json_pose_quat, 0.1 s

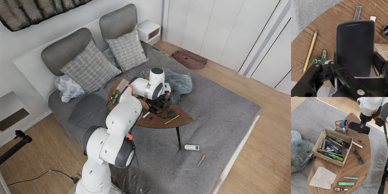R 631 54 141, 3 -1 -100, 4 100 0, 62. Camera -7 -262 1094, 54 34 -77, 53 -85 0
{"arm": {"position": [0.631, 0.054, 0.141], "rotation": [0.018, 0.021, 1.000, -0.003], "gripper": 0.062}}

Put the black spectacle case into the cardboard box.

{"arm": {"position": [0.676, 0.114, 0.173], "rotation": [0.039, 0.047, 0.998, -0.003], "gripper": 0.022}}
